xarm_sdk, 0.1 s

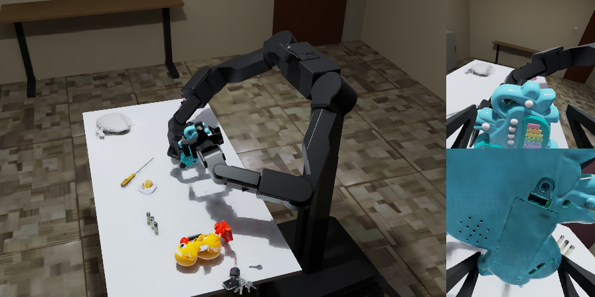R 466 2 107, -1 100 -1, 94 1 34, 83. L 445 40 236, 3 -100 -1, -97 -3 22, 99. Camera 857 1492 1202, -27 -78 -56, -94 33 0
right.set_servo_cartesian([466.2, 2.1, 106.7, 91.3, -70.1, 179.2])
right.set_gripper_position(703)
left.set_servo_cartesian([445.1, 39.9, 235.9, 91.7, -77.2, -0.1])
left.set_gripper_position(839)

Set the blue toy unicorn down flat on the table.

right.set_servo_cartesian([466.1, 2.1, 106.8, 91.3, -70.1, 179.2])
right.set_gripper_position(553)
left.set_servo_cartesian([444.7, 30.7, 237.3, 88.0, -77.0, 3.7])
left.set_gripper_position(850)
